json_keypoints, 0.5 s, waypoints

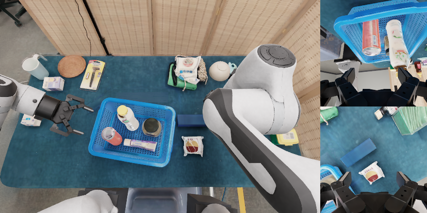R 390 -197 243, -2 1 -100, -47 -88 0, 84. L 314 289 224, -12 -80 -59, 98 -17 4, 80. Camera 163 -5 839, 36 4 -93, 11 -99 0
{"right": {"points": [392.6, -198.2, 363.4, 414.8, -150.7, 243.5, 365.8, -242.9, 243.4]}, "left": {"points": [328.3, 384.8, 295.3, 363.1, 280.4, 226.3, 265.0, 297.8, 222.5]}}

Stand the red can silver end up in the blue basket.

{"right": {"points": [392.7, -198.3, 363.5, 415.0, -150.5, 243.6, 365.8, -243.2, 243.4]}, "left": {"points": [325.0, 390.9, 327.1, 359.1, 288.9, 254.3, 261.0, 305.9, 252.5]}}
